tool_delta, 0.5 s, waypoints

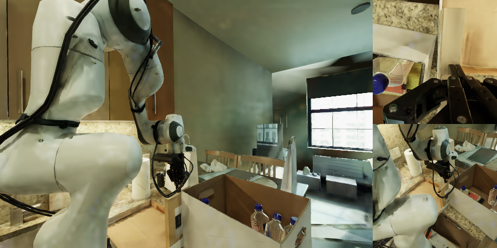R -42 299 695, 4 100 -4, -76 6 65, 0. Camera 547, 0 0 100, 100 2 0

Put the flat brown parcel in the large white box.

R503493493495500501501
